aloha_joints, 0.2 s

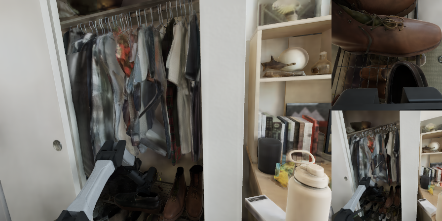R joints 29 162 115 -31 38 98, 507 197 -171, 44 -46 -77, -89 -36 -30, 5. Camera -111 -440 492, 79 59 -18, 59 -80 -6
[0.500, 2.824, 2.013, -0.544, 0.656, 1.710, 0.07]

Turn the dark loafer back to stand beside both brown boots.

[0.496, 2.718, 1.945, -0.507, 0.643, 1.623, 0.00]
